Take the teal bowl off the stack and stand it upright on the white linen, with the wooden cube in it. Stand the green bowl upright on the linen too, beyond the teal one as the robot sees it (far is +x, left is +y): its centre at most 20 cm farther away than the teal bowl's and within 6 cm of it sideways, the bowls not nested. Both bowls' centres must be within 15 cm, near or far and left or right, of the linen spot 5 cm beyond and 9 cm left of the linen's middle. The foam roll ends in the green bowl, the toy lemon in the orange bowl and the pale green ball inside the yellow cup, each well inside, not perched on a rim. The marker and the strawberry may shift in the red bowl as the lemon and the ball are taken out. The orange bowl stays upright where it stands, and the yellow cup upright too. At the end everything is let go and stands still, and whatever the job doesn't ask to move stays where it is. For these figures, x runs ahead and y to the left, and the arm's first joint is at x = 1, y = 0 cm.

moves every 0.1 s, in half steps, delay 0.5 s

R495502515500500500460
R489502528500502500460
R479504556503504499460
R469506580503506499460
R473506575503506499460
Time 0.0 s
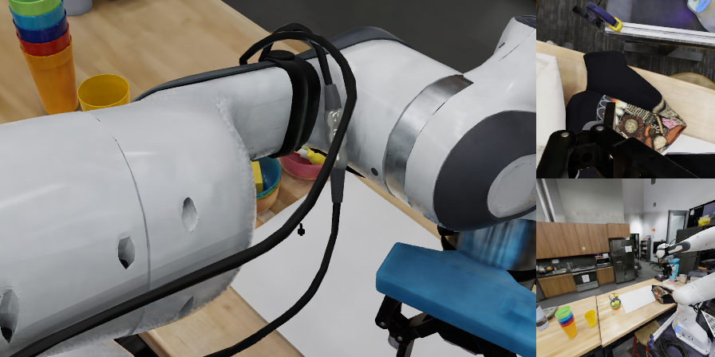C546 R544664338488595471415505553088e453582294

R471508581503506499466
R471508585505508497476
R469508593505508497485
R475504576505508497495
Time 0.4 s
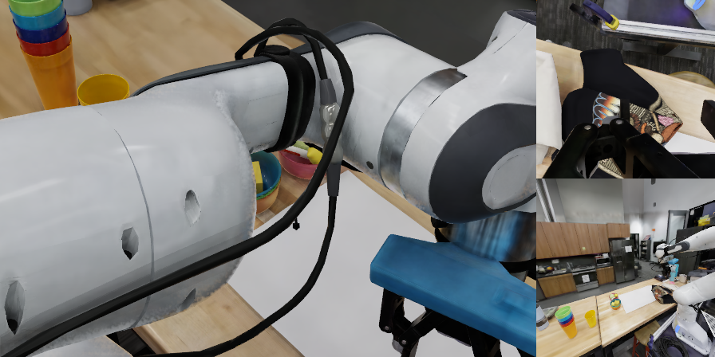C546 R543664342488595471415505553061e453582295

R474504578504508499500
R474504584504510499500
R470504595505510497500
R475502580504508499500
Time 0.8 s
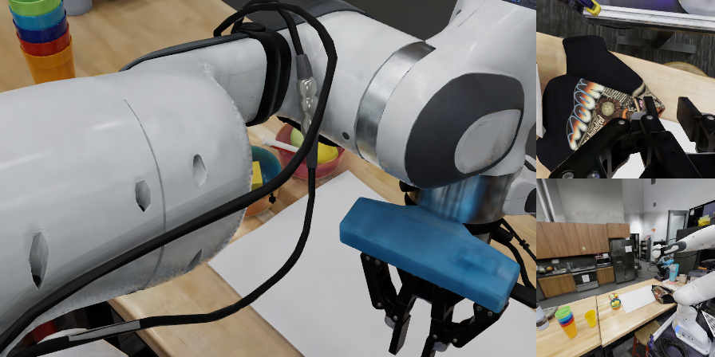C546 R538665353488595472416505555025e455581296

R475504582504508499500
R473504586504510499500
R470504595505512497500
R475502580504510499500
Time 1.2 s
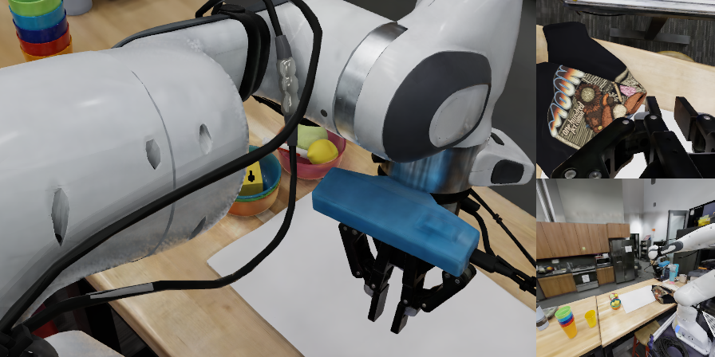C546 R533667364488596475418505557022e458580298

R475504582504510499500
R473506588504510499500
R470508597504510499500
R473506582504508499500
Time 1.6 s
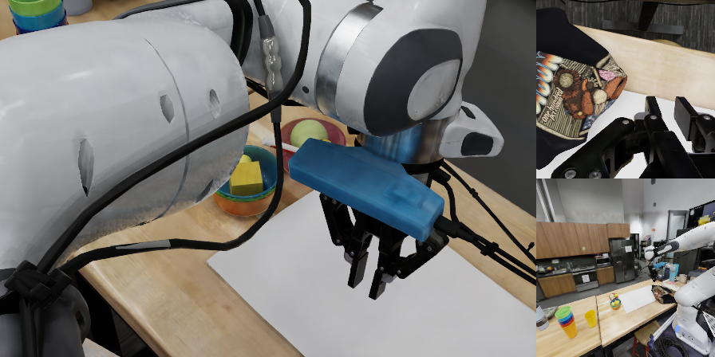C546 R529668375489597477420505559022e460578302

R472508583504510499500
R473508588504512499500
R468508597504512499500
R473506582504510499500
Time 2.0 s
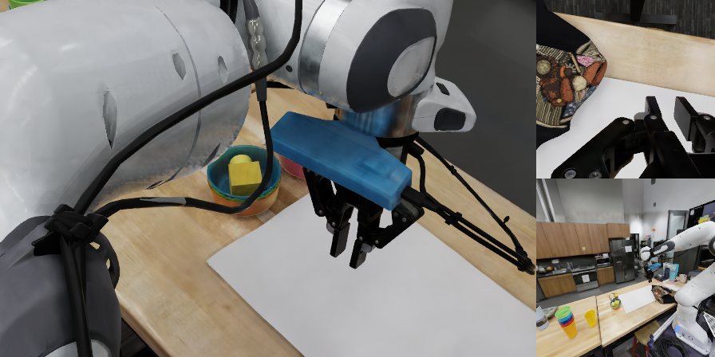C546 R525670386490597480422505562022e463576306

R471508585504510499500
R470510589504510499500
R466512596506512500500
R471510581504510499500
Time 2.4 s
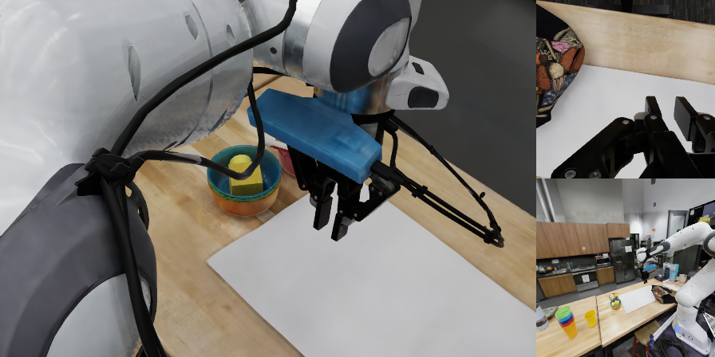C546 R521672398490598482424504565022e466575311

R470512585504510499500
R468512589504510499500
R465514598506512500500
R468510582504510501500
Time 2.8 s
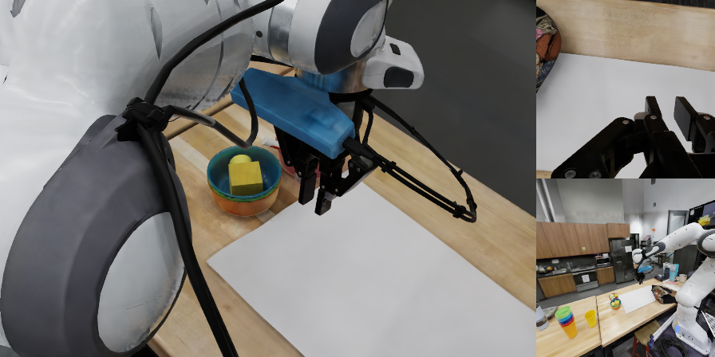C546 R516674410492599485426504568022e470574317

R468514584504510501500
R468514589504512501500
R465516598504512499500
R471514581504510499500
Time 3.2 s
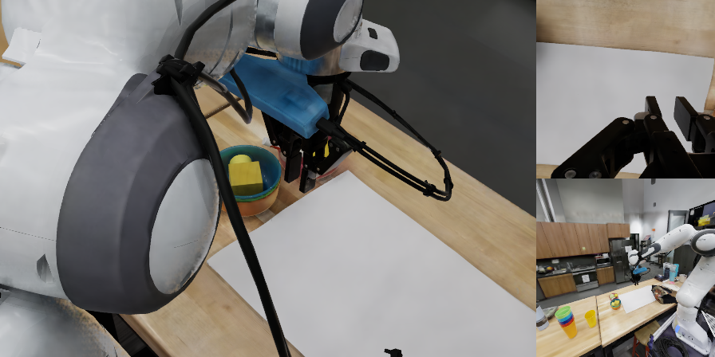C546 R512676422493599488429504570022e473574324

R472516583504510499500
R473518586503510497500
R471520594503510497500
R478518579501508496500
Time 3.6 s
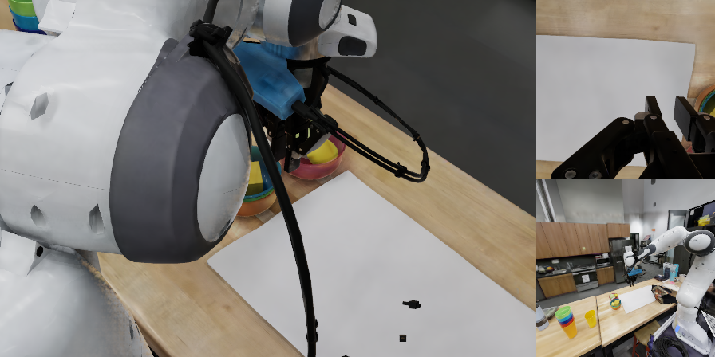C546 R508679433494599490432503573022e477574331

R479520582501508496500
R480524586502508494500
R477526595503508492500
R480522580502506494500
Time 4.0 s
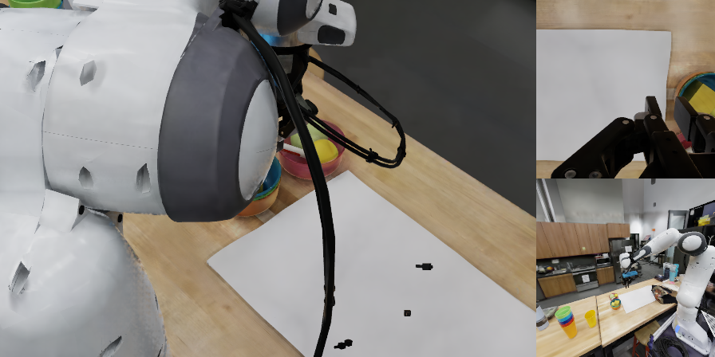C546 R503681444493600493435501576022e480576338

R477526581502506494500
R478528585502508494500
R475530593504508495500
R480526580503506497500
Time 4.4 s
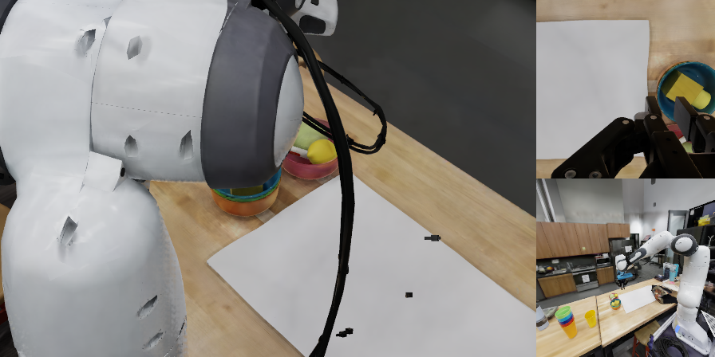C546 R499685454494600495437501578022e484578346

R479532582501506496500
R481538582502508494500
R478542590502508494500
R481536576504506495500
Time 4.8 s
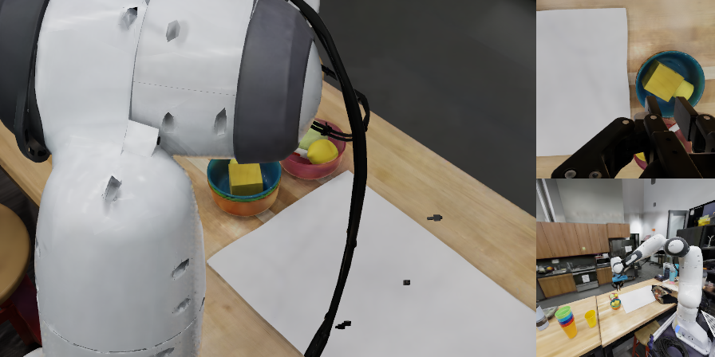C546 R494689465496600496440501580022e487582355

R483540568501506496500
R490540560501506496500
R495538553502506494500
R497536547502506494500
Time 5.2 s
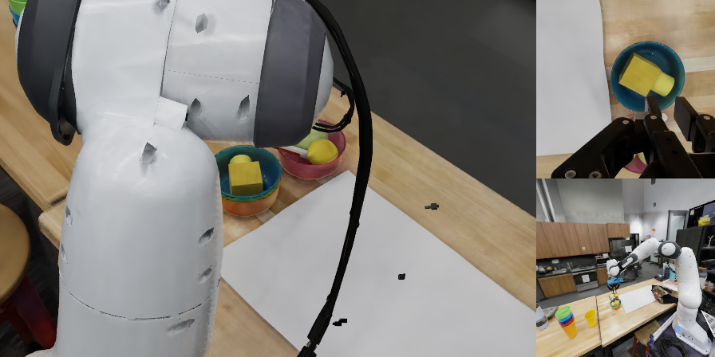C546 R491693474497600497441500581022e489586363

R499530542502504494500
R502518532502504494500
R504514525502504494500
R506512521
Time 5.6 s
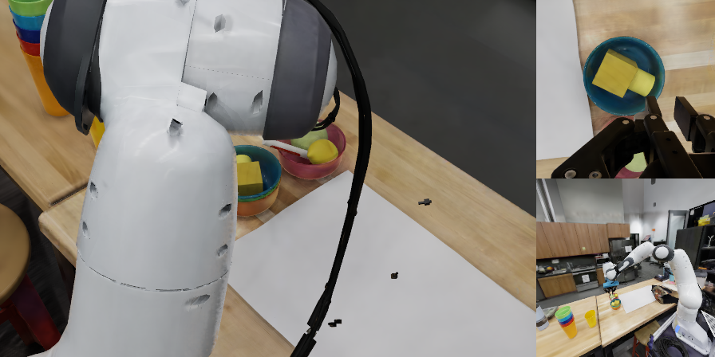C546 R487700482497600498443500582022e490592371

R507514517
R505516516
R505518516
R506518515
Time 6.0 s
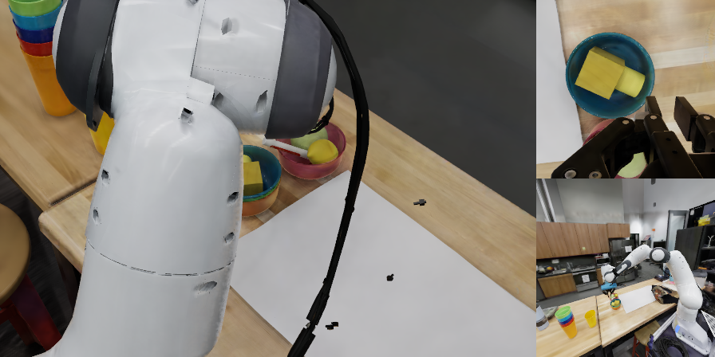C546 R486705486498600498444500583022e490595375

R506512515
R506506513
R506502513
R507500511
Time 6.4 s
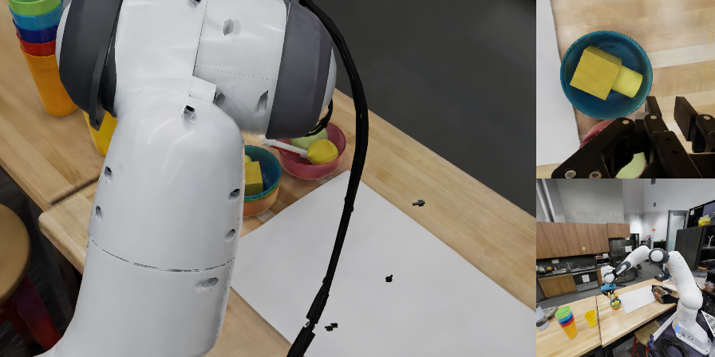C546 R486707487498600499445500583022e491597376

R507498511
R507498511
R506500508
R503500505
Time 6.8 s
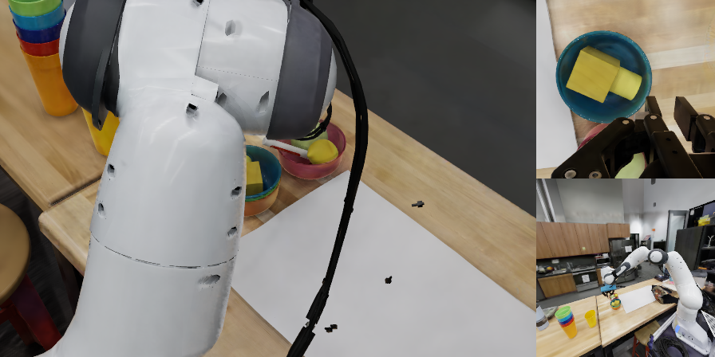C546 R486709487498600499445500583022e491598377

hold
hold
hold
hold
